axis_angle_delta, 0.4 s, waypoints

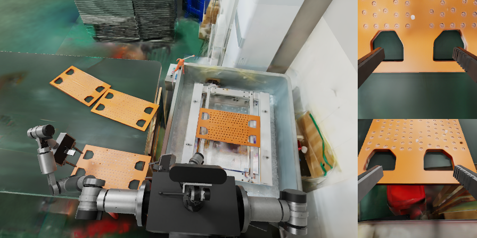R 217 229 81, 9 77 -63, 99 -12 0, 77. L 260 654 91, -3 -25 -97, -99 13 0, 77. Camera -111 50 1177, 53 2 -85, 5 -100 1

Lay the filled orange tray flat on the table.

done
